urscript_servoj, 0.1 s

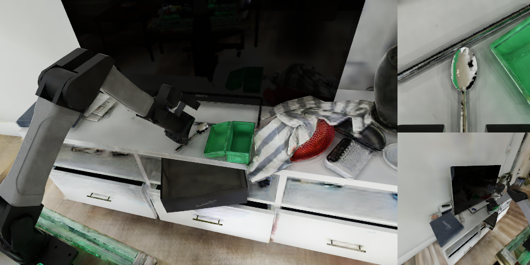R joints -8 144 83 5 7 9, 496 -85 13, 53 -20 -83, -34 -94 1, 6. Camera -27 -467 700, 60 37 -71, 42 -90 -11
servoj([-0.1442, 2.5184, 1.4446, 0.0952, 0.1169, 0.1620])
rq_move(234)

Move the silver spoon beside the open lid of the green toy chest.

servoj([-0.1427, 2.4810, 1.4075, 0.0935, 0.1177, 0.1632])
rq_move(178)
